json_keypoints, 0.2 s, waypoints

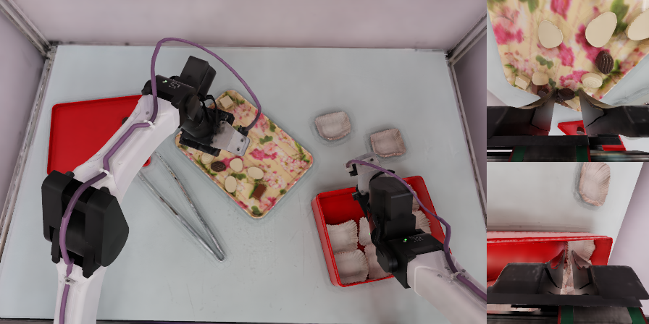R 324 -316 32, 65 -26 -71, 23 -83 51, 13. L 482 101 28, 6 -32 -95, -91 36 -18, 48. Camera 161 0 750, 33 1 -94, 2 -100 0
{"right": {"points": [245.9, -285.4, 117.6, 320.2, -302.6, 23.5, 327.9, -330.3, 40.6]}, "left": {"points": [474.5, 139.3, 142.0, 451.0, 113.5, 22.3, 513.3, 88.9, 34.7]}}

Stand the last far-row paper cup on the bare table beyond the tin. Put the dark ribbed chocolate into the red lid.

{"right": {"points": [246.1, -284.6, 117.6, 321.9, -308.0, 27.0, 326.6, -324.8, 37.5]}, "left": {"points": [474.4, 139.5, 142.0, 459.3, 110.2, 23.9, 505.0, 92.2, 33.1]}}
